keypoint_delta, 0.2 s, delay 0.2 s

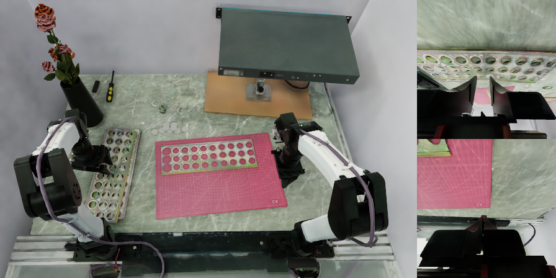R 263 868 362, 1 100 -1, 99 -1 10, 0. L -343 901 427, 0 100 0, 6 0 100, 31. Camera 949, 1 85 52, 100 -1 0

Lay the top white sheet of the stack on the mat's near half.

L502524498499499495499499504
